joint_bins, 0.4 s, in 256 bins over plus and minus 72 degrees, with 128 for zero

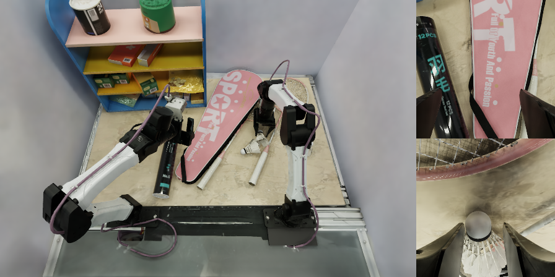R joints 8 137 112 -73 -1 13, 385 -237 18, -15 1 -99, -11 -99 1, 42. L joints -36 66 55 -25 -6 -14, 285 113 201, 71 -38 -59, -38 -92 13, 86. Camera -166 10 954, 49 0 -87, 1 -100 0

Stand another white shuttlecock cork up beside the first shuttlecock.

128 128 128 128 128 128 125 128 128 128 128 128 128 255
